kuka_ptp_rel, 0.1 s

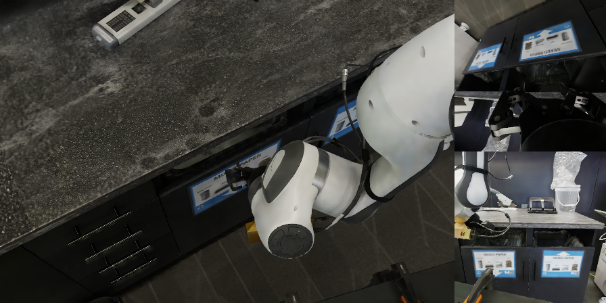R joints -20 33 34 -140 -145 134 146, 515 121 -36, 72 -10 -69, 7 100 -6, 89. Camera 104 291 865, 45 -11 -89, -23 -97 0

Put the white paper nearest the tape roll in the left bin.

END
